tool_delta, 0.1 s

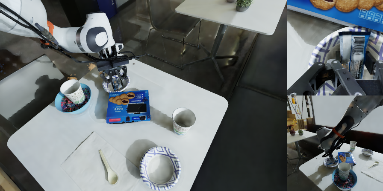R -176 604 527, 9 96 -26, -95 0 -30, 45. Camera 638, -5 80 60, 100 6 0

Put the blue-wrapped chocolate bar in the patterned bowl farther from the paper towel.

R500502500500500500460
